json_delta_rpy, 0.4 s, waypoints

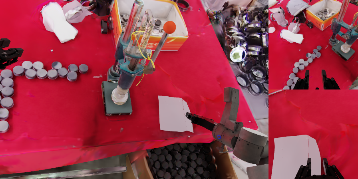R 511 -93 19, 58 33 -74, 21 -94 -26, 28. L 365 457 300, 76 -27 -59, -34 -94 -1, 28. Camera 83 243 718, 55 -12 -83, 19 -95 26

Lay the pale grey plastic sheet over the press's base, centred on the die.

{"right": {"position": {"x": 0.7, "y": 0.6, "z": -6.5}, "rotation": {"roll": -0.5, "pitch": -0.7, "yaw": 0.1}}, "left": {"position": {"x": -0.1, "y": 0.1, "z": -0.2}, "rotation": {"roll": 0.0, "pitch": -0.1, "yaw": 0.0}, "grip": 0.39}}
